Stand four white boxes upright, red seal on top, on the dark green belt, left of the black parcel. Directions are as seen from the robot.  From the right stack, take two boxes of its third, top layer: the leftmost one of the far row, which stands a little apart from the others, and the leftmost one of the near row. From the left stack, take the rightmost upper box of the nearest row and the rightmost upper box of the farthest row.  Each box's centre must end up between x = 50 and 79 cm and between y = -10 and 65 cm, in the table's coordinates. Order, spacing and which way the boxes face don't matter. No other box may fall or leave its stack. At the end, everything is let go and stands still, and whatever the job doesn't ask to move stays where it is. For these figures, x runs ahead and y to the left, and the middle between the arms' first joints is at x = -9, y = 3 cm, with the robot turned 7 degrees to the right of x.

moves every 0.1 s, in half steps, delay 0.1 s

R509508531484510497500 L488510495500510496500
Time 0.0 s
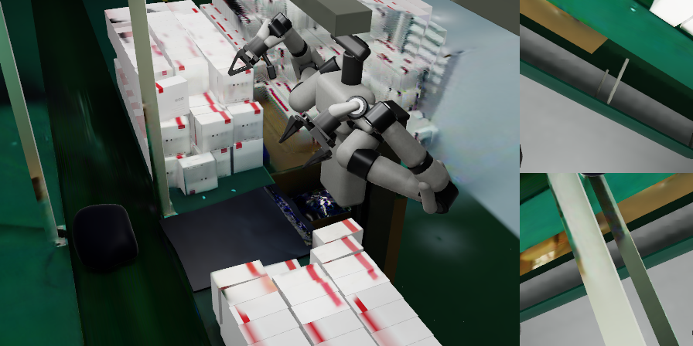C534 R476706689427563474502463407089e549735755 L520706571427563473560540431089e617735568

R519514562468520493500 L479520486501520492500
R523518576459526490500 L473524484503524492500
R524518570457526490500e566576456 L473520486501524494500
R522514568459528490500e555570451 L473522486501524492500
R520514566459528490500 L473522486501524492500
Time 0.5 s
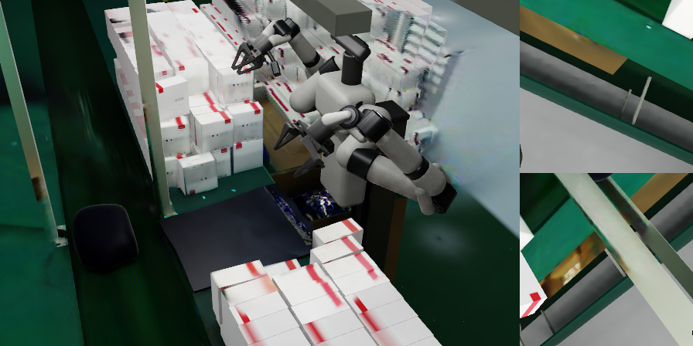C534 R481710703426561470483440422089e562747749 L515711568427567485550538422089e614733565

R519514562461526493500 L473522488501526492500
R519514562459526492500 L473524486501526492500
R519512558459526492500 L473522486501524492500
R519510560459528490500e532534453 L475522486501524492500
R519510558459528490500e526532454 L475520488501524492500
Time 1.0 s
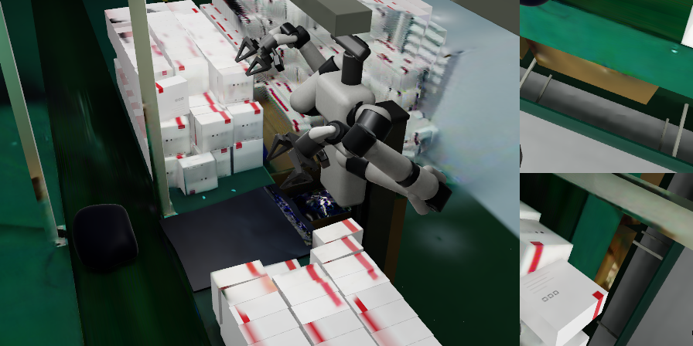C534 R485714717425557467462421451089e574757739 L509717564430572502534535413089e609728559

R519512556459526492500 L473520486501524492500
R517512556459526492500 L473522488499526490500
R517512556459528490500 L475522486499524490500
R517512554459526490500 L475522486499524490500
R518512552461526493500 L477522484499522488500
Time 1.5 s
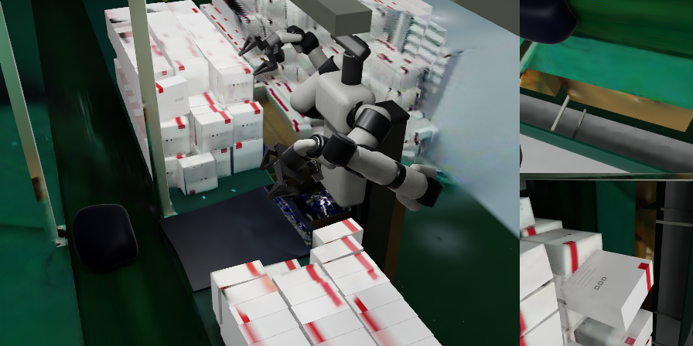C534 R489717730422552465447415491089e580762730 L503722561438577516517534407089e600719554

R517510554461528493500e509516469 L477524484497520484500
R517510554461528493500e504514472 L479522484498520482500
R519512554461526493500 L483522484496516480500
R519512554461526493500 L487522485494512477500
R519512554459526492500 L495520486492504475500e468440495
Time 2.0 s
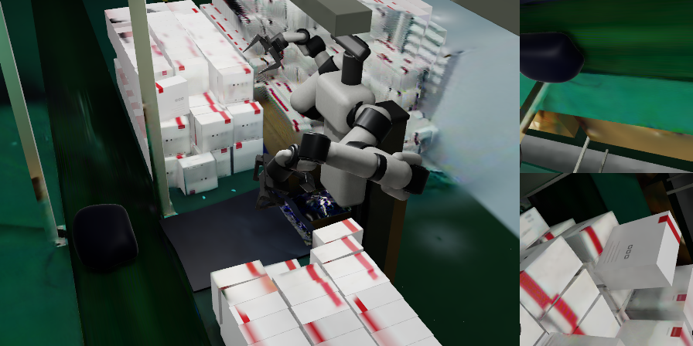C534 R493720743419547466443424532089e583764724 L498727557452585524506530405089e590708551

R519510556461528491500 L501518486492496473500e478438498
R521510558463528491500 L505496490488492481500
R519510558462528493500e500502498 L505482492487488485500
R519512558461528493500e496502502 L511492491487484483500
R521512560462526493500 L512494495489486483500
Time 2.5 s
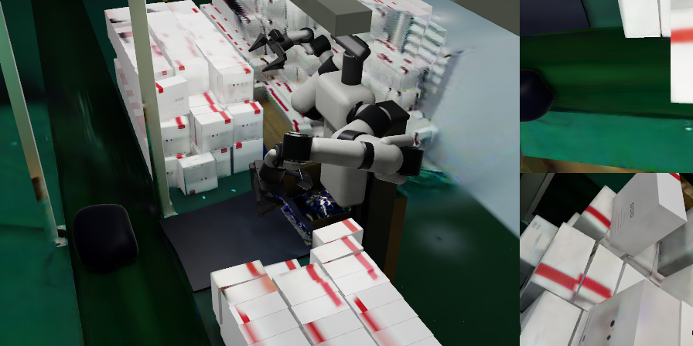C534 R497724756416544469448448568089e586764723 L499731554471594515518521404089e586695551

R522512564463526491500 L510488495489484487500
R520514564463526491500 L512490495489484485500
R520514566465526491500 L514492495489484483500
R522516570465526491500 L513492493487484483500
R523518576465528489500 L515496493487484483500
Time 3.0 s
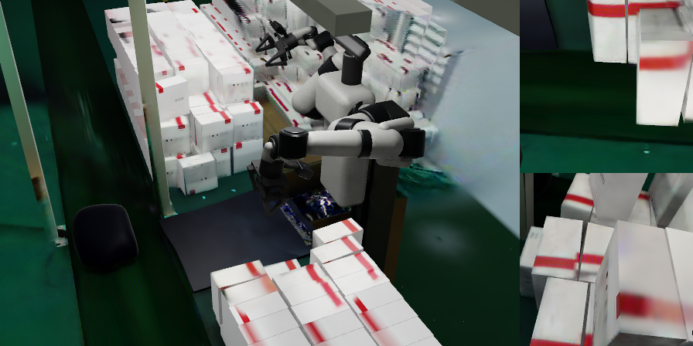C534 R501727769413540472461477589089e586762726 L502731553482598505532511406089e586685552

R525518580463528489500 L517498493490484481500
R514510549480516494500e492490519 L512500495493490487500e494460520
R504504518496506498500e492502505 L506500497496496496500
hold
L500504496
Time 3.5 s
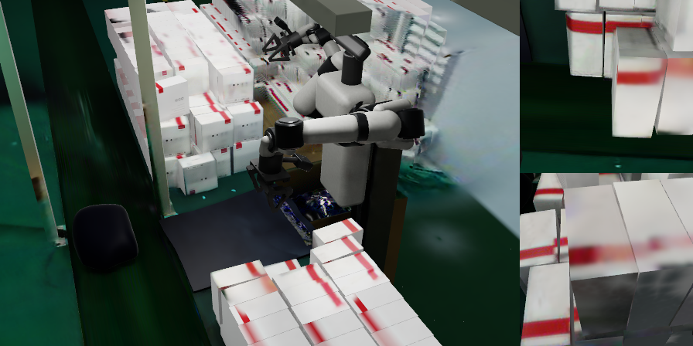C534 R506730783412541478476500597089e586758732 L505729553492600497540500409089e585675557

L500504496
L500504496
hold
R495522486500500498500 L498546500495496510500
R492544471501498494500 L498584500490494517500
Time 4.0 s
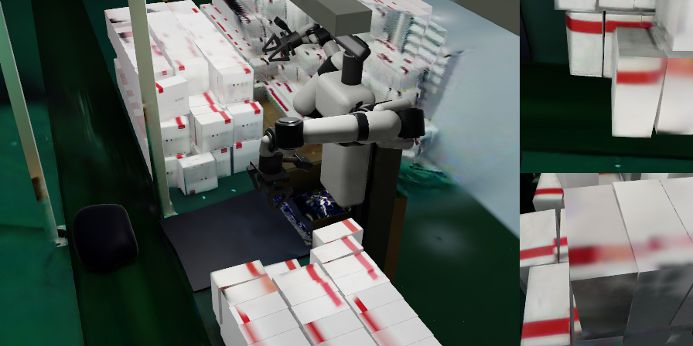C534 R505731783412542478476500597089e586758731 L505731552492600496542499409089e586676557

R496532482 L493564515494504518500
R499530486502502496500 L482546517492504523500
R494540475505500494500 L477556506485500531500
R493554467505498494500 L502600504486498523500
R494554471505500494500 L502600504486498523500
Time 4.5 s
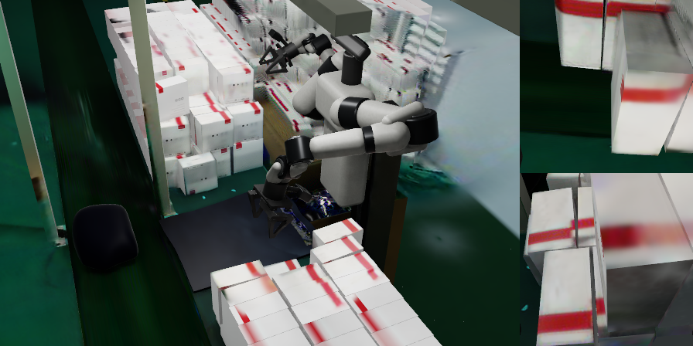C534 R503741775415547475473501596089e587762725 L503753553474596488544501410089e593677557

R494552479 L498598500486498523500
R491548485502500496500 L504610504490498521500
R491544491 L503612506492498519500
R490540495e488522473 L501610506492498517500
R490540499e485524471 L494596503495498510500
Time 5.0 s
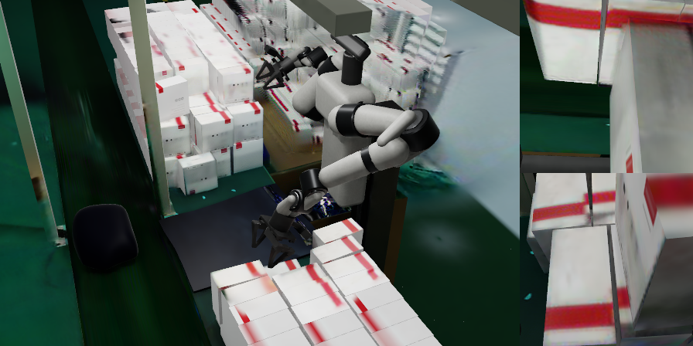C534 R500753769418550474471502596089e589765719 L502776553456587477546500411089e593679557

R486538495 L492588505
R487524493 L481562492
R488510497 L479548486
R487502489 L482526500
R488500479 L485512507
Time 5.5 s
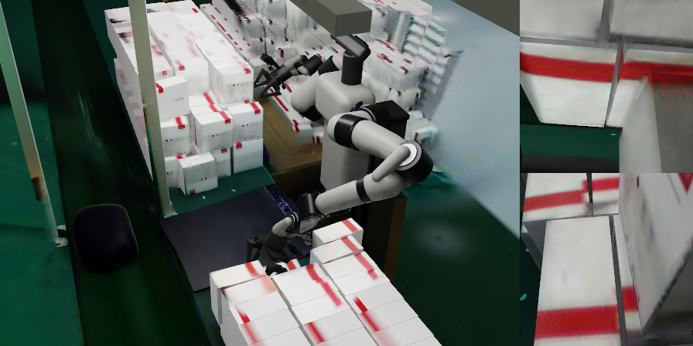C534 R497760767417550475471501596089e586769714 L497794553452584476546501411089e590699550

R488500471 L485504509
R488502471e488512477 L483502509
R488502471e488512475 L483502507
R489500467 L483502507
R489502467 L483502507e490514503
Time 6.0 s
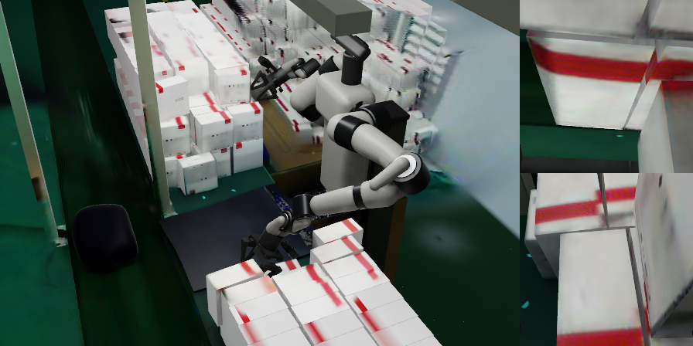C534 R494760761417551477472499596089e585771710 L493795556452584476546501411089e590705550

R489500469 L485502509e488510503
R505488488 L495472506496500502487
R524478506 L510448499495500506487
R525464532500504500484 L542440482498498498494
R516458550498504502484 L551430462503496492500
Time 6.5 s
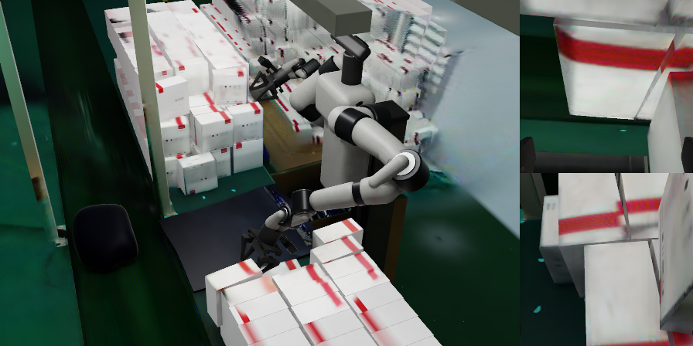C534 R495758758417550476472500596085e585771709 L494792559452584476546501411075e590701551

R505450561500504502492 L543412450501494494500
R502448564500504502500 L543410450501496494500
R498446564502504502500 L548416456501496492500
R500446566502506502500 L546416454501494492500
R500468540e500476540 L529448472501496494500
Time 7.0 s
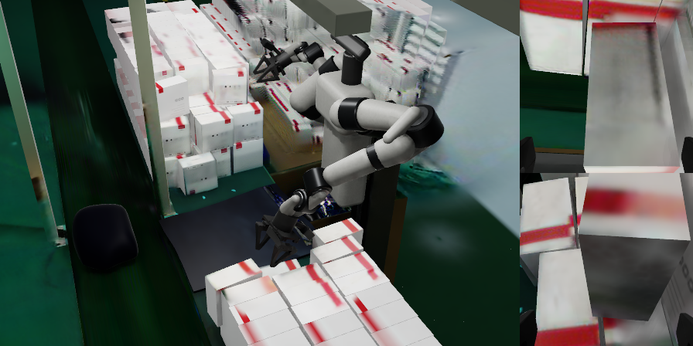C534 R497746773416549479476501597072e582767722 L505771548456587476548500413076e596677559

R501488514e507488517 L511482489e511494509
L504502498e506508499
R502500504 L502504502
R502500504 L498494496
R502500504 L501498494
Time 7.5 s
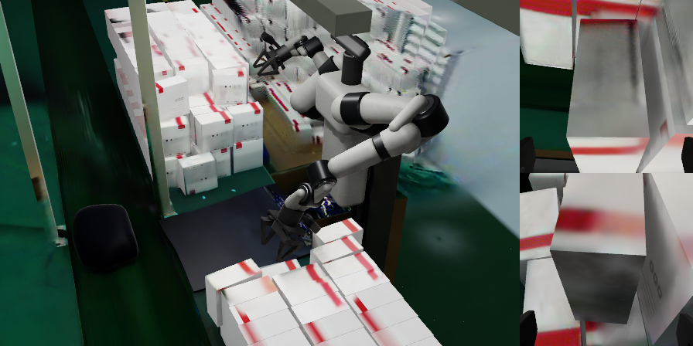C534 R496743776415549480477500597072e582764727 L507767547458588477549501413076e599673562

L502502496
L504502496
hold
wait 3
R487516487500504498500 L473506490
R474532474500508496500 L446514477502502498500
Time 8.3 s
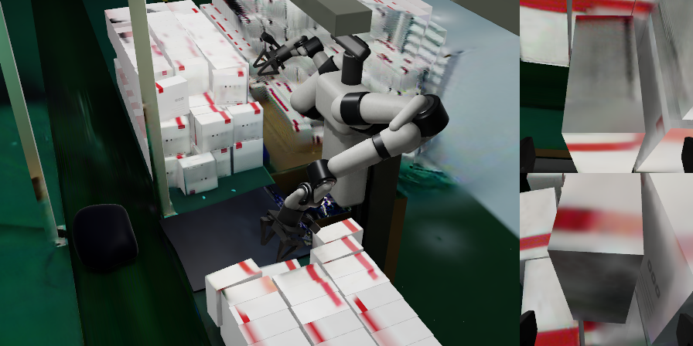C534 R496743776415549481478500598072e582764726 L507767546459588476549499413076e598674561

R480528476498506498500 L453510484
R481512490 L468526497506500499500
R476506498 L464530493
R466508495 L463530491
R464504493 L482536500
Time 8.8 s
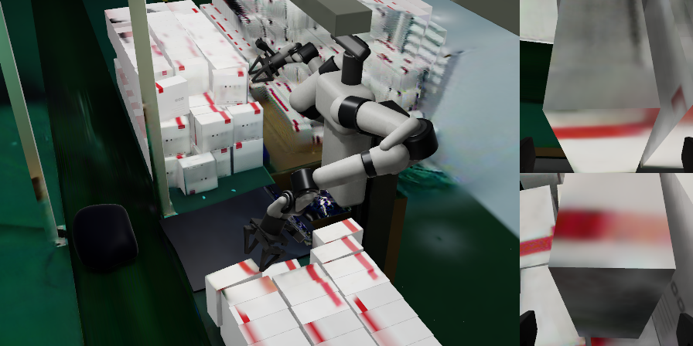C534 R491748772415550484481501598072e580767724 L496769540459588476549499413076e593685554

R464500493 L492538503
R466498493 L490536499
R466498495 L488532499
R466498495 L490532501
R478496496502500500468 L494522501502500500471
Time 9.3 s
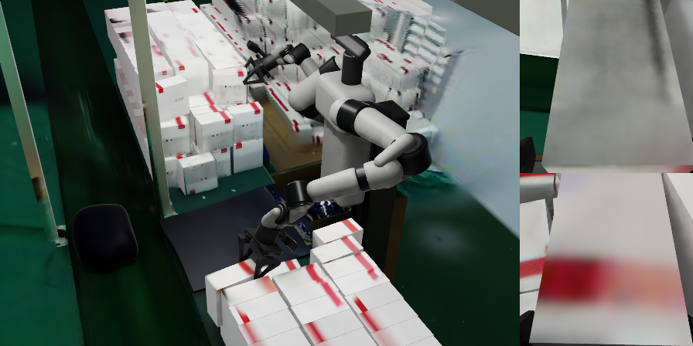C534 R483749771415550484482501598072e576767726 L493777540459588477549500413076e590693552

R492496497502500500468 L496508500500500500471
R500498500500502498482 L496500500500500500484
R500500500500502498488 L498500502500500500488
R498500500502500500488 L498500500500500500488
R498498500502500500488 L498500502500500500488
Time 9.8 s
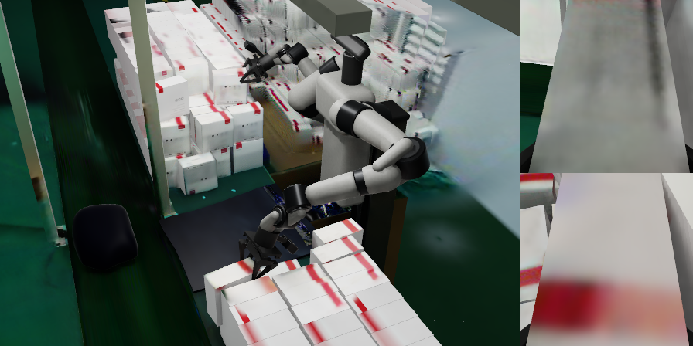C534 R481749770415550484482501598054e574767727 L492779540460589477549500413060e589695551

R501486492 L493486507
R501474484 L491474515
R502464480 L490468517
R500460478 L486460517
R498472482 L487468511
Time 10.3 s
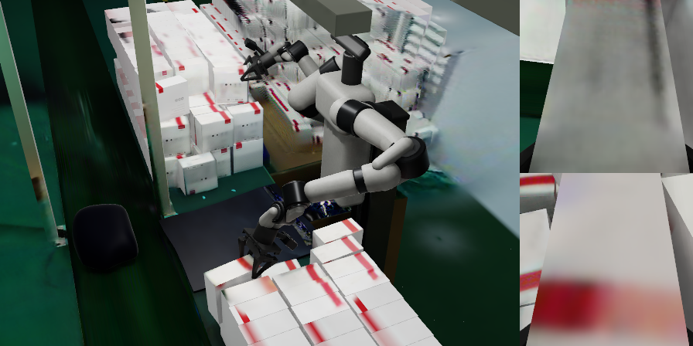C534 R482745769415551486484500599054e574767728 L492777542462589477550499413060e589695551

R497486488 L490480503
R499494494 L494490501
R499494494 L496492502
R499494494 L496492502
R499494494 L496492502
R498494496 L496494500
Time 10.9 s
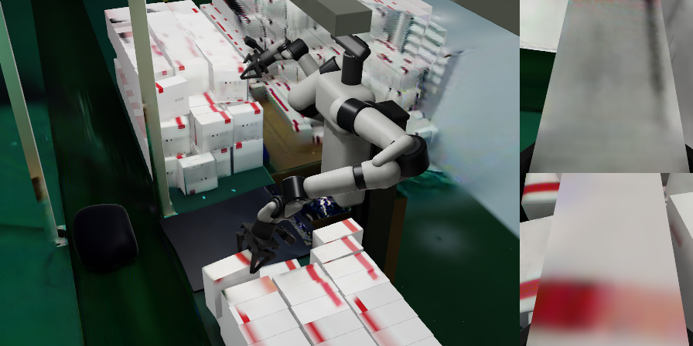C534 R481743767415551485483500599054e573766729 L491774543461589477550499413060e589694551

R500496498
hold
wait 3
R494494459498480500490 L473500512500498502490
R491486417498462502490 L446498523500496502490
R489484399502452502490 L429498536502496504490
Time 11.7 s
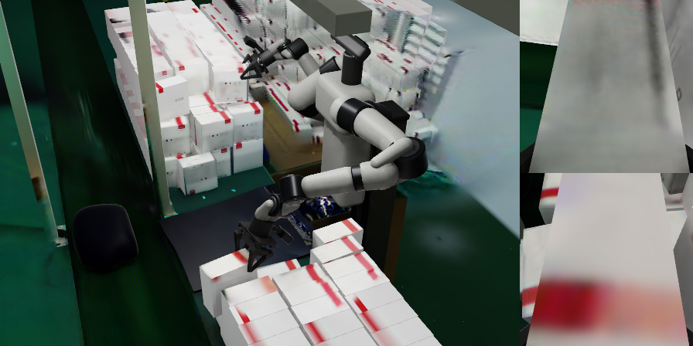C534 R481741761417550476474502596054e573766730 L488773544461589475550498414060e587697551

R490486405502454502490 L429498534
R488492407500454500490e512482521 L429498534502496502490
R486498402500452500490e512478525 L427496536502496504490
R484514408502454500490 L429496536500496504490
R481524414500456500490 L431498536500496502490e440566515
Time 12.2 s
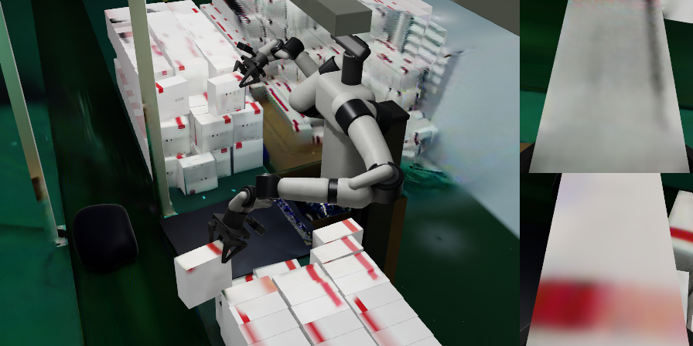C534 R478738736433548444436501577054e574763734 L471773551460588474555500416060e575713550

R480534410500454500490 L431500536500496502490e436562518
R478540412500454502490e496484528 L429500534
R474558411500454500490e493482532 L433514530498498502490
R467572413500456500490 L433520528498496504490
R463586418500468498490 L446540523
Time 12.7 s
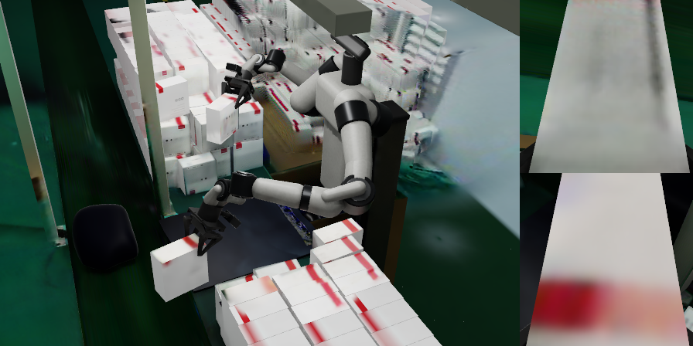C534 R472750711463548420409501542054e571761739 L454774558460587472558500419060e560726555

R457584420502478502490 L458558516
R455586422502492502490 L473570508
R455588422 L483578509e484550527
R453590422502506502490 L489582507e488550527
R453588420502508504490 L489580507
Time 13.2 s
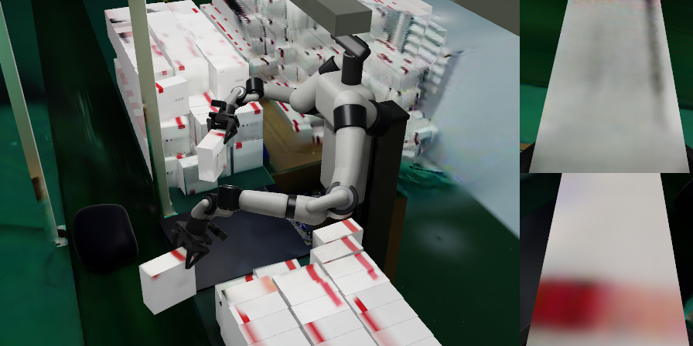C534 R462774690474548417405503531054e563761743 L446788559460587470560500420060e552735561

R451576415502508504490 L487576507
R450566409500508504490 L488576505
R447546399501508506490 L489570511
R447530389501508506490 L491562511
R450514381499506506490 L493546509
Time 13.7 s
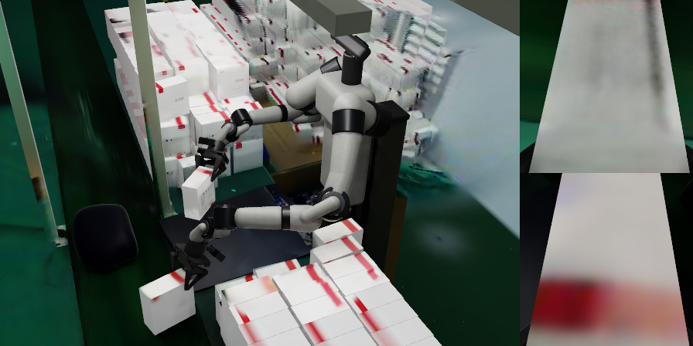C534 R452794665469550419407503537054e548763741 L444807558462587470560499420060e548742567

R448506381499506506490e410510452 L495536510
R446502379497508506490e415516434 L497530508
R445500377499506506490 L497528508
R447500373497506506490 L497518508
R449498367496508504490 L497508510
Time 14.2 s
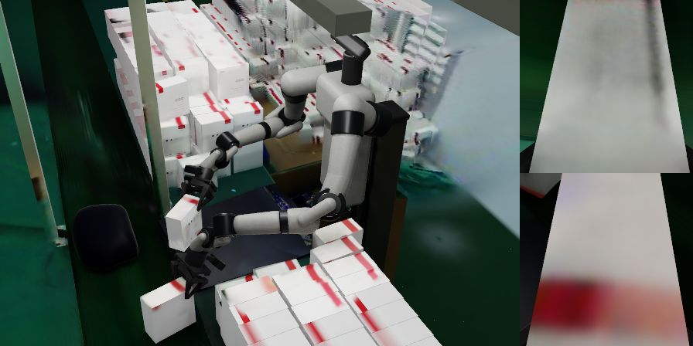C534 R442801635466551421409502540054e528766727 L444814558461587470560499420060e546745570

R456500366496510504490 L497506512502502502518
R460500364496510504490 L499508510502502500518
R467502371496510504490 L499508510502502500514
R475500375495512506490 L499506510
R481498378495516506490 L507482511
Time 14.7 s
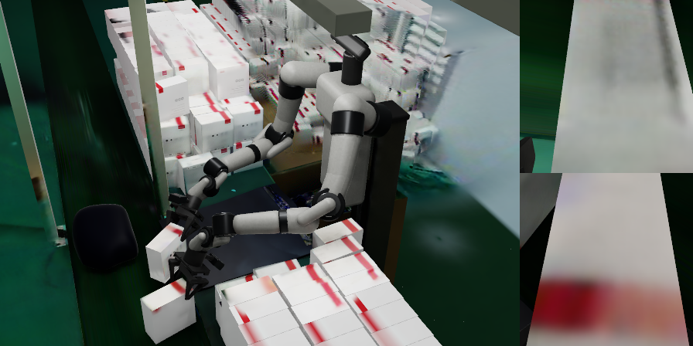C534 R433808606459552425413501549054e517769700 L443814558461587470560500420076e546745570

R485500376494516503490 L513460511
R490508403494512503490 L515448509e526502482
R494512429494506503490 L522454498e525500484
R495516463498504504490 L522452500
R493514483 L528460506
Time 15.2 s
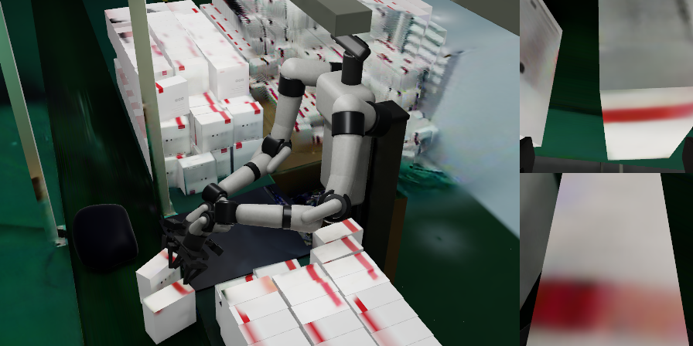C534 R430815586452551429418502557054e515767679 L443800562457586471560502420076e550744567

R495510488 L526458504
R499512488 L524452500
R503510492 L518474496
R506510497 L511496493
R506508499 L508506495
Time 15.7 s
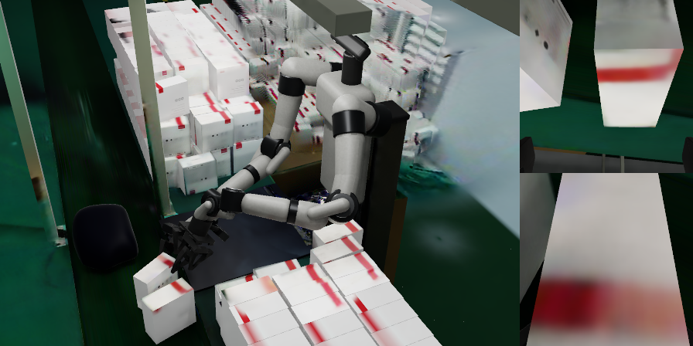C534 R429817584449548428419500558054e514765675 L446791565458586472559502419076e553741563

R506508499 L508506495
R506508499 L508506495
R506506497 L508506495
R504504496 L506504497
R504504498 L504502498
R504504498
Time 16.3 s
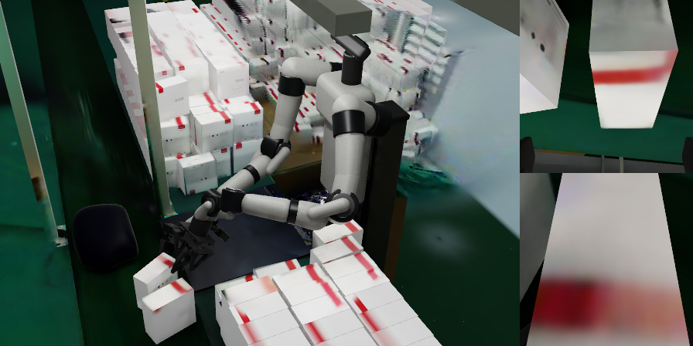C534 R428817584449548428418500558054e514765675 L447791564459586471559501419076e554741563

R502504498
hold
R502502500
R502502500500500500518 L520478500503502494514
R502500500500500500518 L542456502507504489514
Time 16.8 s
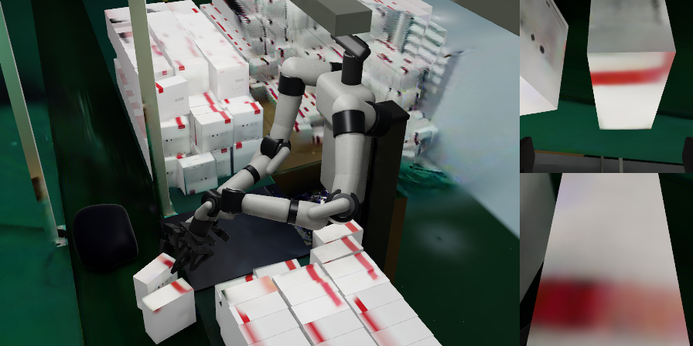C534 R428817584449548429418500558056e514765675 L448791564461587472559501419079e554740562

R502502502500500500513 L547436494507506489508
L543430490507506491500
R516470523 L547438492505504488500
R536448551 L549442494505504488500
R543450578500506500519 L551444494507506489500
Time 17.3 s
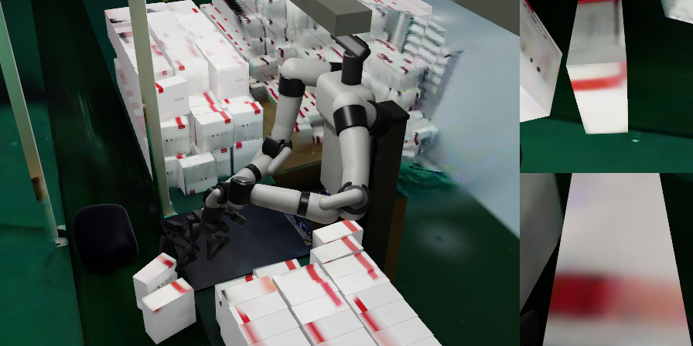C534 R431812586449547428418500558070e516768680 L461779565470594481556501417089e560730556

R544468596502514498519 L555446493505506490500
R542478614502520498511 L557448489503504490500
R539476624500522498500 L561452493505504490500
R530474633500510498500 L563456491505502490500
R525468633502494500500e547498608 L565460492505504490500e545424492
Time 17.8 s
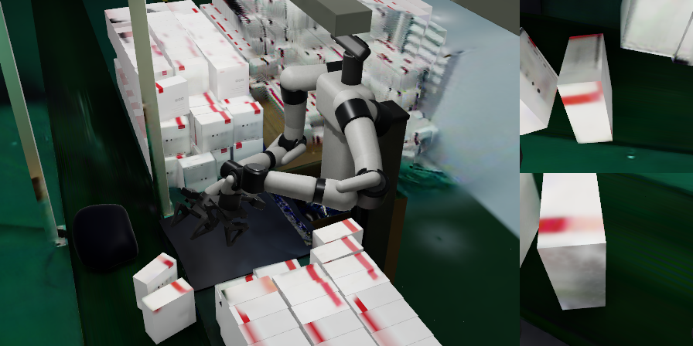C534 R440800612439546435427500568088e530776702 L476767564479597489552501414089e569716551

R525462629502478500500 L565462490503504490500e547424496
R525456623500472498500 L565462494505504492500
R528458621502470498500 L565466496505504492500
R530462617502470498500 L567468496505502492500
R532462615502470498500 L568470498507502493500
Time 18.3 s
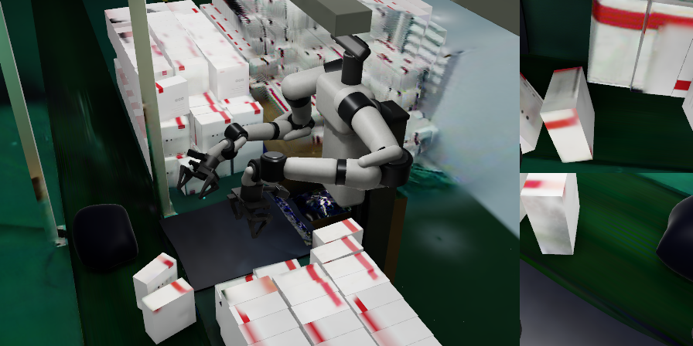C534 R443788646451546426417500555088e539770729 L493758562488599492549499413089e581699550

R530458613500470498500 L568470498507504493500
R530456611500474498500e543454560 L568472498505502492500
R528456611500480498500e544460546 L570472502505502494500
R526458613500496498500 L572476506505502494500
R524454613498510498500 L572480506505502494500
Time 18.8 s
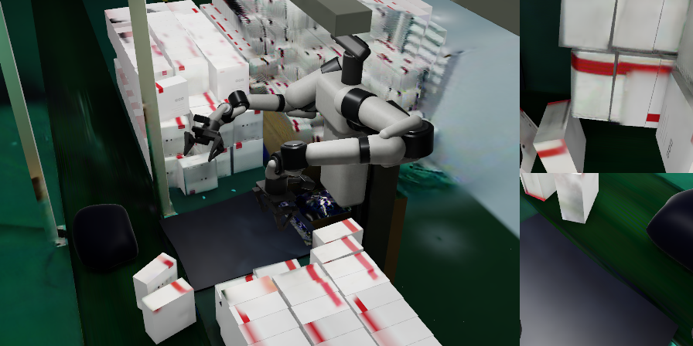C534 R448774677464546419408498539088e549760744 L511751562495600496546499411089e593682556

R525448609496526498500 L571486512505502494500
R521446608496538496500 L569488512
R521444602496542498500 L569494514500502498500
R519442602496544500500 L569496516
R513438606496542500500 L567500520
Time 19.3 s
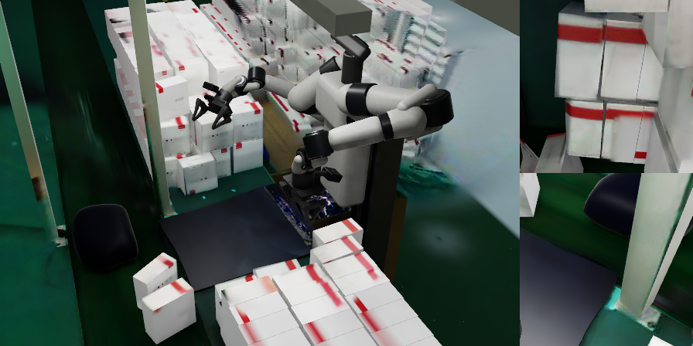C534 R451759708442545432424499565088e562762741 L530749566500600500545500410089e604669567

R505436609496540502500 L564502522500500500500
R491430606496532504500 L562504524
R479430605496524504500e467476527 L560506525
R468430596496514504500e456460542 L560504527
R460428589498508504500 L560504525e558508553
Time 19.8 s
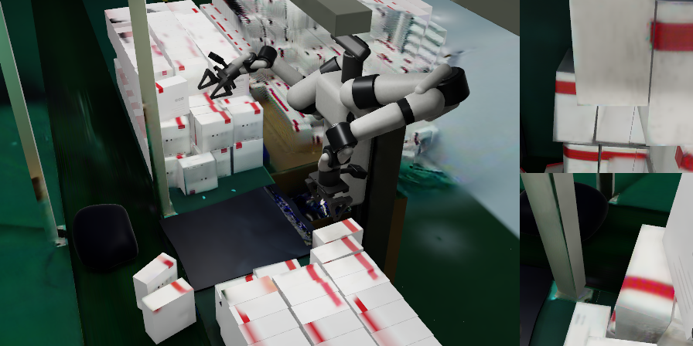C534 R450743736423543452447500585088e560761741 L548752573502600501544500410089e615663580

R454428586498504504500 L560506523e566526550
R454424588499502506500 L558504521
R472452548 L530498507
R489478507 L504494500
R497494488 L492496499
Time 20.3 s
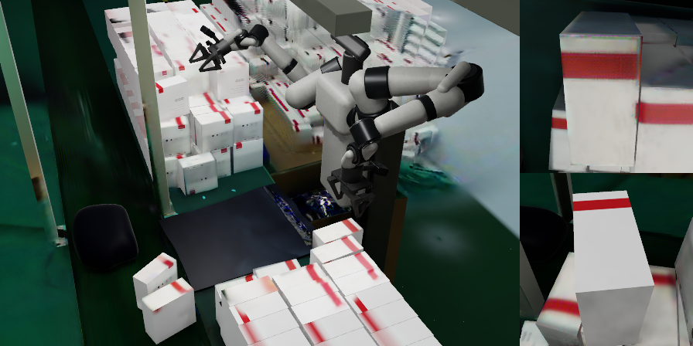C534 R441729757419539456452501588088e549751749 L561753577501600500546499411089e628666592

R499496492 L494500501
R501496492 L496500502
R501496492 L496500502
R499498492 L496500502
R498498496
hold
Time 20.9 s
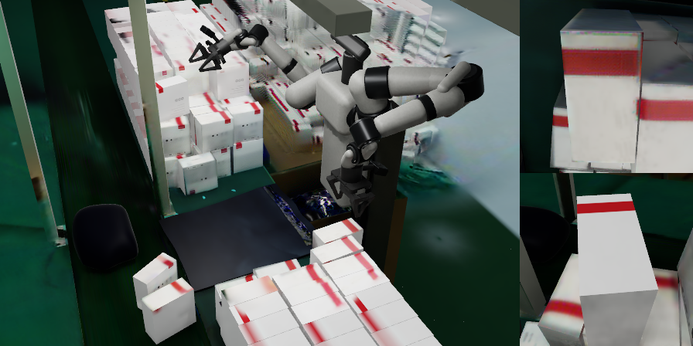C534 R441729756420539455451500587089e549751749 L561753577501600500545500411089e629667592

hold
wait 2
R484524497502494496500 L507526507495500512500
R469550491505490492500 L515552511488500523500
R470552495505492490500 L509542513490498523500
R470546499505494492500 L502534498486498527500
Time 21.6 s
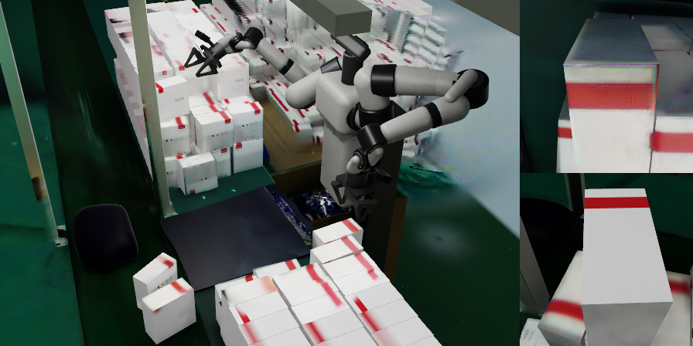C534 R438733753423541451446500584089e548750750 L564760581495600499543501410089e634672596

R462548497505492492500 L508552501483498529500e571622583
R470542493503494492500 L507540507490496521500e554612569
R474520494 L495526488491496513500
R469508489504500502500 L499540488495498506500
R465516483 L500554502
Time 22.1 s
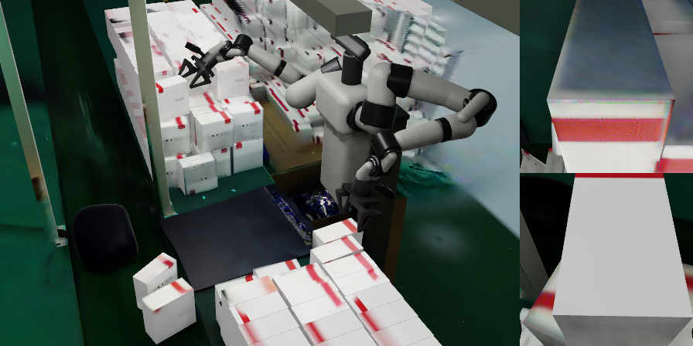C534 R430744750429547447441501581089e544748751 L565771581477597488544499410089e647694610

R469510489 L495544492
R476502494 L497530494
R488500501500502502460 L501514494498498500460
R495498506500502500460 L501504492498498500460e496488496
R499500506500502500473 L501502494500498500472e496488496
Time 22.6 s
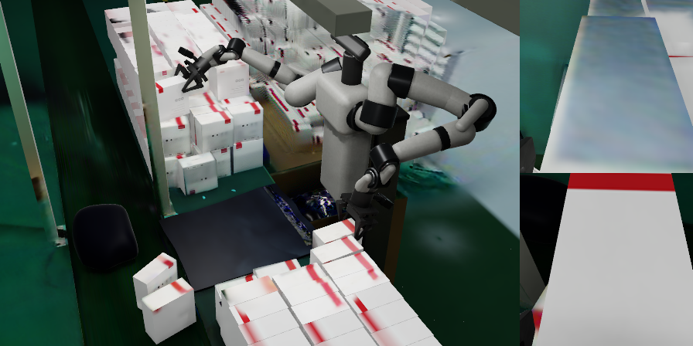C534 R425746747429547448441500581068e541747751 L564778581476596488544500410068e646696607

R500502504500502500486 L502502498500498500488
R500502504500502500486 L502502500500498500488
R500502504500502500486 L502502498500498500488
R504488496 L496488502
R507476491 L491476507
R509466487 L489468507
